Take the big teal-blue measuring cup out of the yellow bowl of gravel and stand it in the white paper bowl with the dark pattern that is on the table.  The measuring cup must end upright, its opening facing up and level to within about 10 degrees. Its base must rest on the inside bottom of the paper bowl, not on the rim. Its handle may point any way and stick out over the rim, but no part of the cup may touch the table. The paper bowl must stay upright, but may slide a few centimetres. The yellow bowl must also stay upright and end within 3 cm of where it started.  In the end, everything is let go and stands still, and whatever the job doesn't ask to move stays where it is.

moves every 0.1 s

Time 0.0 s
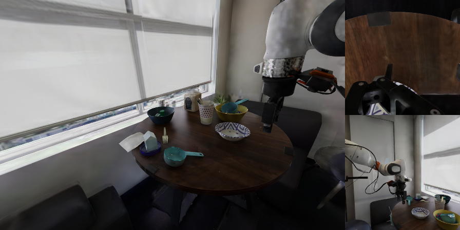C522 R579560350506600503429507430088e668470276

R500497508501505500500
R501495515503509501500
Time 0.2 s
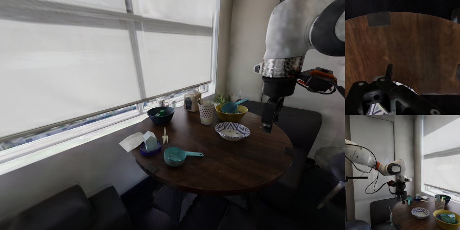C522 R579560350506600503429507430088e668470276

R502489534507522501500
R503483551511532502500
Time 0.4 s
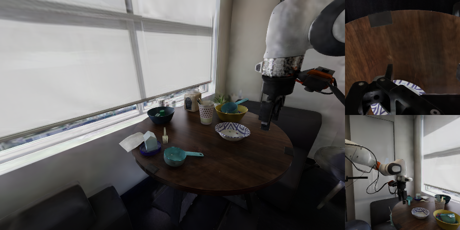C522 R579559354505600506421508439088e667470276

R503480563514540502500
R501480568515544502500
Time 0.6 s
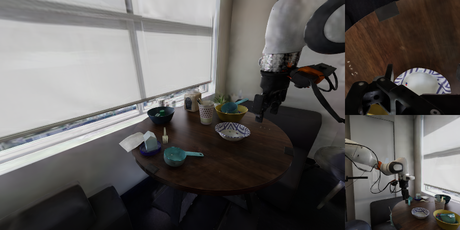C522 R581556360505599510413509452088e667470277

R500482568515546502500
R498484567515547503500
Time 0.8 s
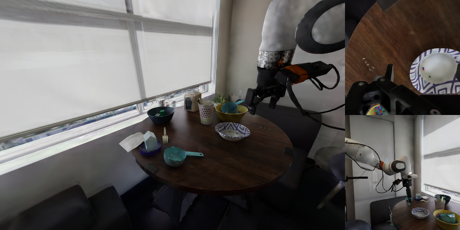C522 R582553372508598517403511480088e664470279

R497485567516548503500
R497486566516548503500
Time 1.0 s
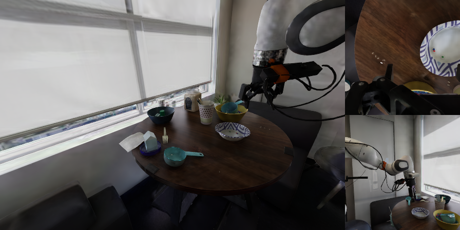C522 R583551379510597521401510498088e662470282

R497488566516548503500
R497489566515548503500
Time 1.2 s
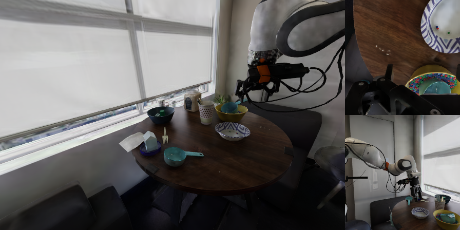C522 R583549390515595528404506529088e658471287

R498492567515548503500
R499493567514548502500
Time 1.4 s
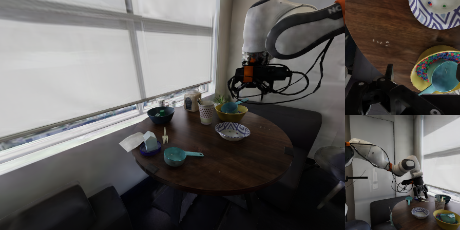C522 R584548399519593531414501551088e654472293

R500496568514549502500
R500498569513549502500
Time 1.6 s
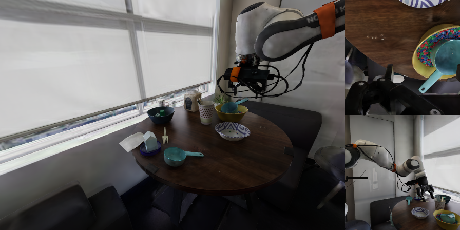C522 R584548408526591533429495570088e650474300

R500503571513548502500
R501507572513547502500
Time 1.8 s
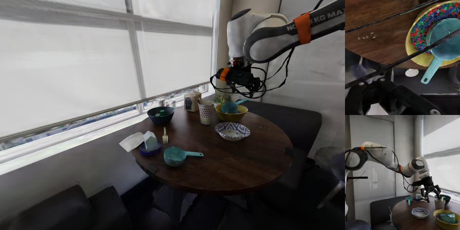C522 R585548414530590532442490581088e647476305

R500509561511538501500
R498510549508530501500
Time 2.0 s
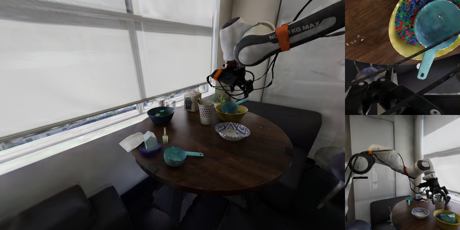C522 R586551426536588530464483592088e641481315

R496505530505519500500
R495498516503511499500
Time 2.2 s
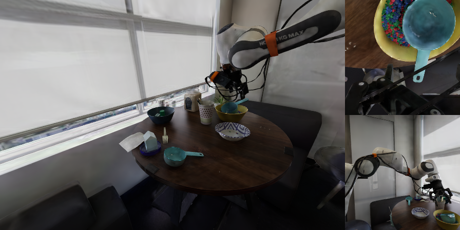C522 R586553429538588529471481594088e639484319

R496493508502506498500
R498491504501504498500
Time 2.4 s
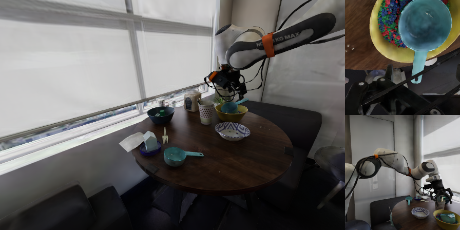C522 R585553431538588529474480595088e638485320

R499493503501503498500
R501495503
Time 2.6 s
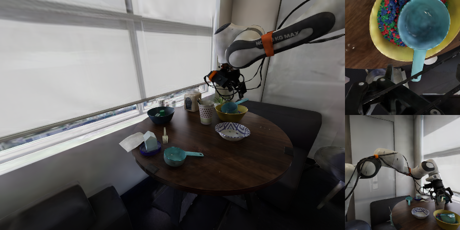C522 R585552431539588529475480595088e637486321

R500497503
R500499502
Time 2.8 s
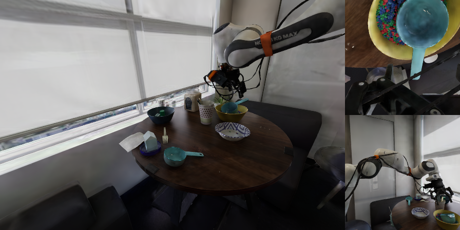C522 R585551431540587529476480595088e636486321

hold
hold
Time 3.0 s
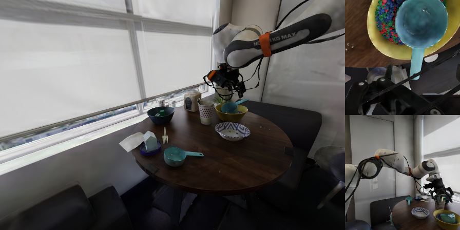C522 R585551431540587529476480595088e636487321

hold
hold
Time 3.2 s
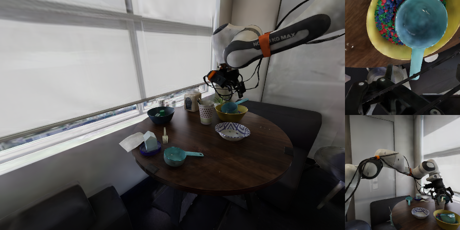C522 R585552432541587528476480595088e636487322

hold
R505506501
R509512504500502500500
R515523508500504501481
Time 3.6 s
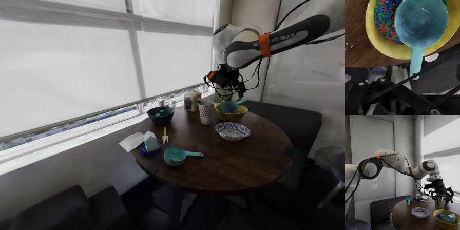C522 R586552432541587528477480595086e636487322

R520533511500506501481
R519536511500505502472
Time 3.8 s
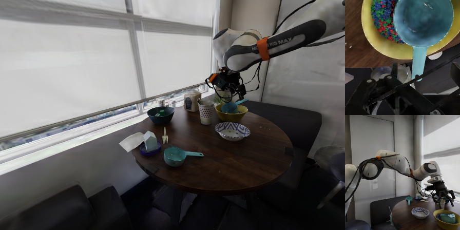C522 R589556434543586526481481596071e636488323

R516536511500504502482
R512529509500502503485
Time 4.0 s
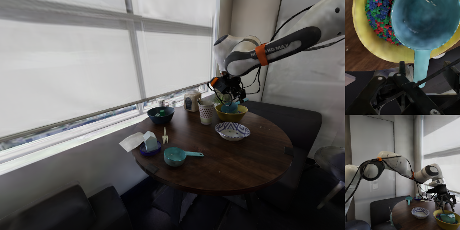C522 R592561435544586524483481597057e636489325

R508523506501500503494
R504515503501499503495
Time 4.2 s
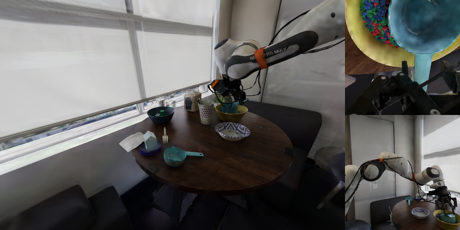C522 R593564436545586524484481597051e636490326

R501509501501499503500
R500506500501499503500
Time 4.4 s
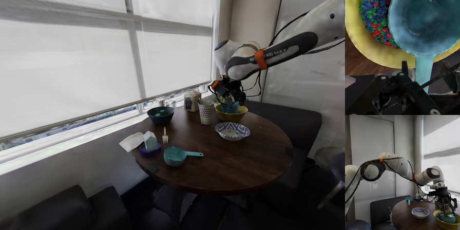C522 R593565436545586524484481597051e636490326

R500505501501499503500
R500505501501498503500
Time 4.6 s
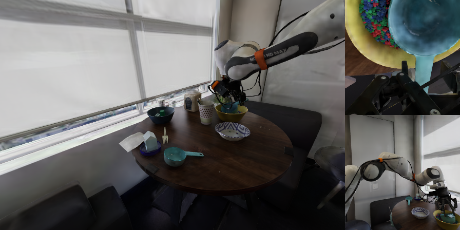C522 R593565436545586524484481597051e636490326

R500505501501498503500
R501504499501499503460
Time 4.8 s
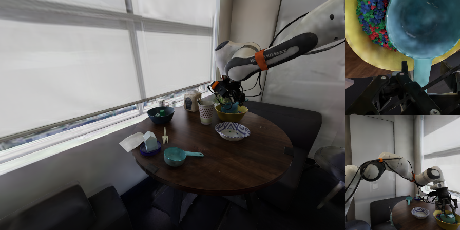C522 R593566437544587525484481597051e636490326

R502502497500499502460
R501499496500500501460
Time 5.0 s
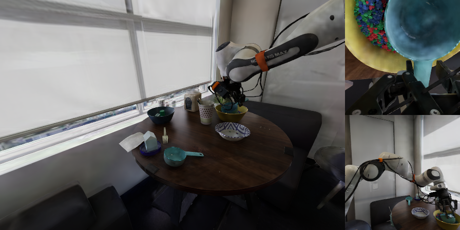C522 R594567438543587525483480597034e636489326

R500497495500500501461
R499498496500500501470
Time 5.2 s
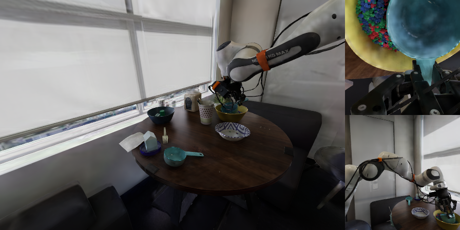C522 R594566437542587526483480596021e637489325

R499499497499500501479
R499500499499500501479
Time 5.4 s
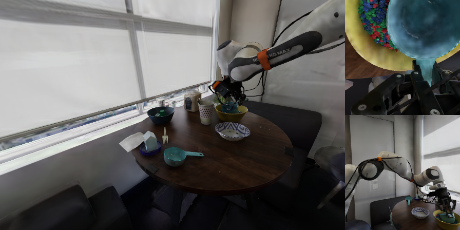C522 R594566437542587526483480596021e637488325

R499501500499500501479
hold
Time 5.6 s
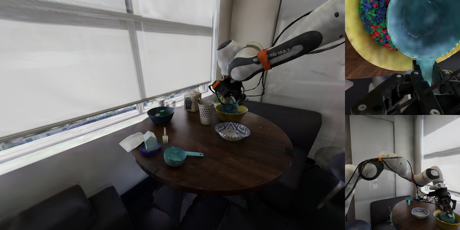C522 R594566437542587526483480596021e637488325

hold
hold
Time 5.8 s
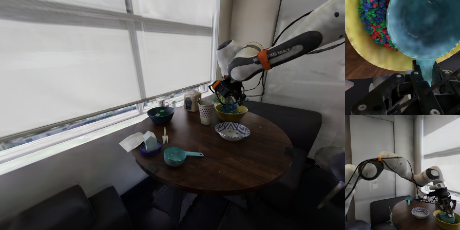C522 R594566437542587525484480597021e637488325

hold
hold
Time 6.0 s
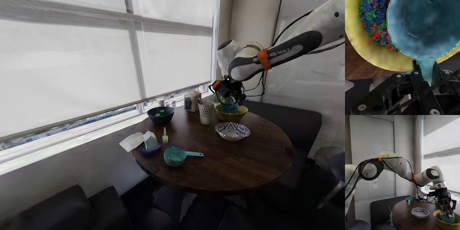C522 R594566436541587525484480597021e637488325

hold
R499493500
R498486500
R497466498498500502490
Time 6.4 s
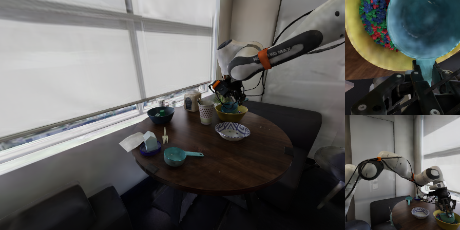C522 R593566436541588525484480597021e637488325

R497447497497500504490
R493442480494500507490
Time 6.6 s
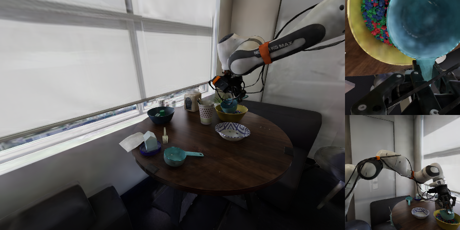C522 R592561436539589525485480597021e638487324

R489446464492499510490
R486467445490499512490
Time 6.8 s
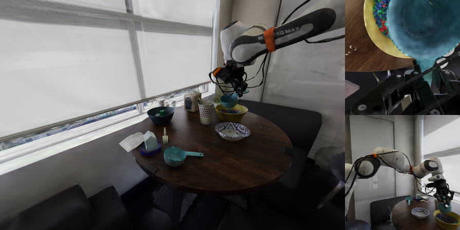C522 R589551431531593521486482597021e640485320

R486485432490499512490
R490500424489499512490
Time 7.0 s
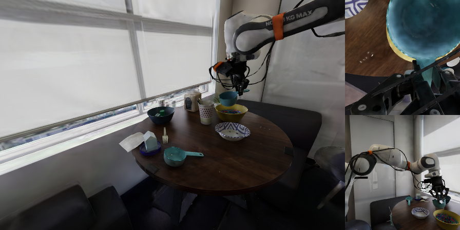C522 R585548422524596516487487598021e643481316

R493508420490499512490
R493514422491500513490
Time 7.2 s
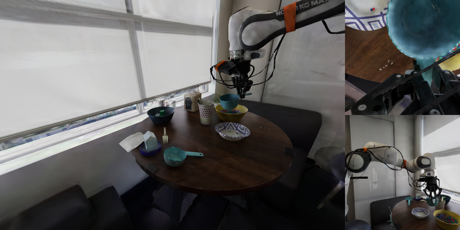C522 R582549410517598510487492599021e646478310

R492518424493500512490
R496529438495500510490
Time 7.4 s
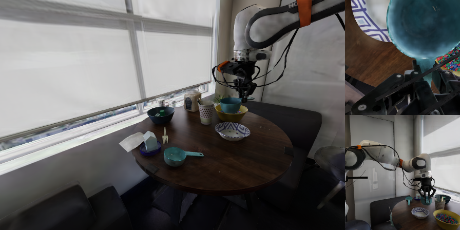C522 R579552399510599505487496599021e649475304

R499539452496500508490
R503538471498501505490
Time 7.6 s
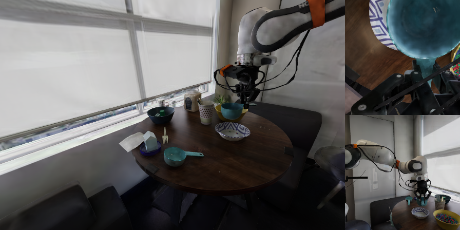C522 R578557392506600503487498599021e651473299

R505533485
R505519494
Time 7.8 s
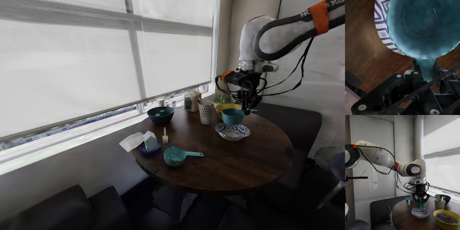C522 R578562390505600502488499599021e652473298

R504508498
R503500500
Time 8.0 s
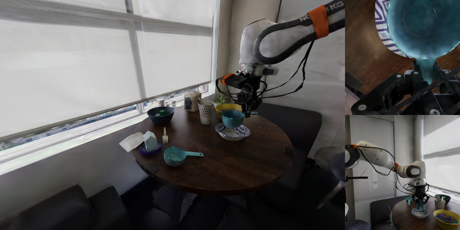C522 R578564389505600502488499599021e652473298

R503497501
R503497501
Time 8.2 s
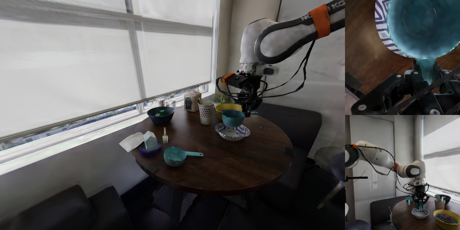C522 R579564389505600502488498599021e652473298

R503499501
R502501501
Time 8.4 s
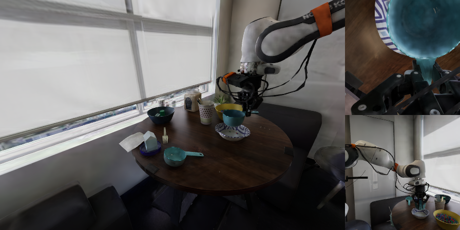C522 R579563389505600503488498599021e653473297

hold
hold
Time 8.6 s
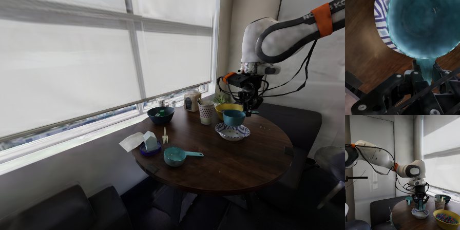C522 R579563389505600503488498599021e653473297

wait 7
R498507500
R498514501
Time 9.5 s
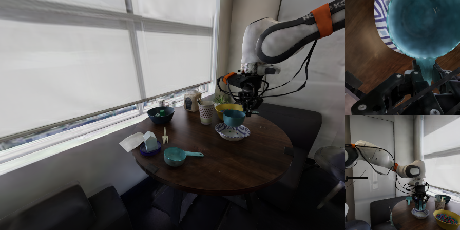C522 R579564389505600503488498599021e653473297

R498526501
R499535501499500499490
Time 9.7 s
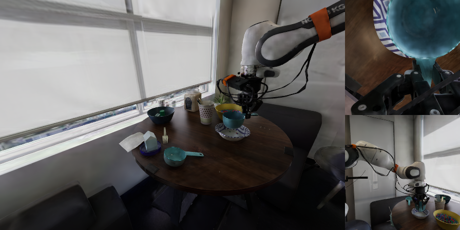C522 R579566389504600503488497599021e653473297

R500535501
R500531501
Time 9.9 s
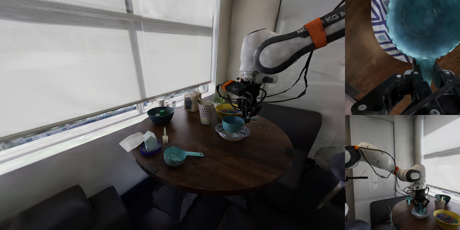C522 R579572389504600502488499599021e651473299

R500522502
R500515502
